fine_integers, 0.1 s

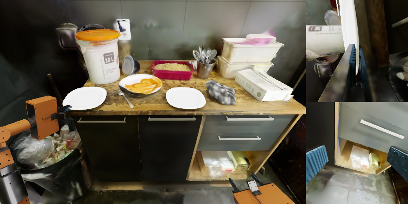R 378 -397 -187, 92 0 -38, 12 -95 29, 88. L 608 404 24, 90 -32 -29, -25 15 -96, 4. Base. Camera 56 -1 456, 81 0 -58, 0 -100 0
37794,-39658,-18725,24434,3958,16318,8800,60817,40395,2415,-11481,17264,-12291,358,0,0,0

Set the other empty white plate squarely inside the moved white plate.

37799,-39653,-18724,24428,3960,16331,8800,60280,39865,4777,-11542,17257,-12261,0,4,1,-4
